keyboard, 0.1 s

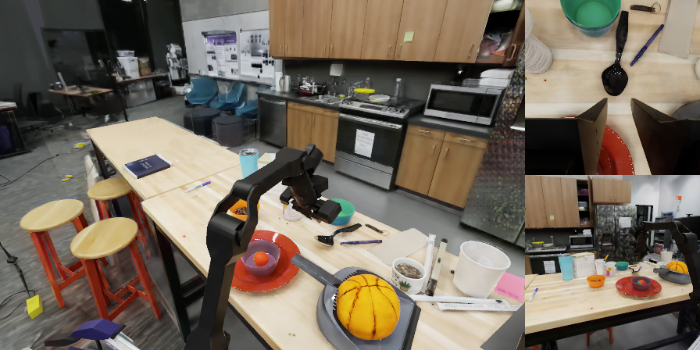R 141 485 679, 35 91 22, 66 -7 -74, 27. Camera 613, -2 44 90, 100 4 0

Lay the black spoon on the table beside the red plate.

> d16 f10 w12 i1 e3 l1
